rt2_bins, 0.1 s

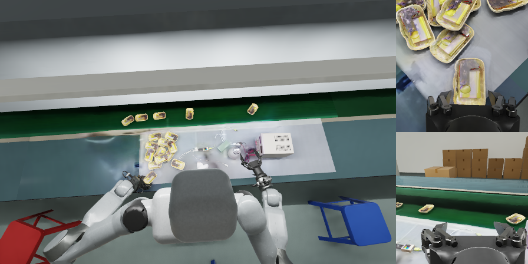R 296 -345 204, 92 25 -30, 26 -96 0, 89. L 176 322 16, 26 -24 -94, -68 -73 0, 72. Camera 53 -32 1374, 32 -1 -95, -6 -100 -1

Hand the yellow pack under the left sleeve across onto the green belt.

0 137 129 131 129 135 138 0 128 128 128 128 128 128 141
